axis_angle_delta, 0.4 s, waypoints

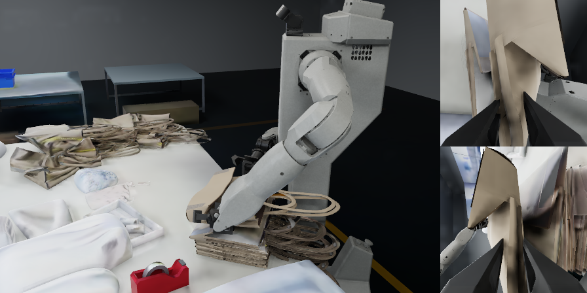R 272 72 210, 39 79 -47, -20 -42 -88, 32. L 322 406 210, -1 -88 -47, -1 -47 88, 36. Base. Head 0 52. Camera 208 1724 960, 10 -93 -34, -99 -10 0

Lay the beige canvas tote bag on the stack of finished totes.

right position: 0.0 -0.1 -2.5; rotation: -0.12 0.60 -0.79 0.2; gripper: 0.0
left position: 0.1 -0.2 -2.5; rotation: -0.93 -0.10 -0.36 0.1; gripper: 0.0
base: 0.0 0.0 0.0
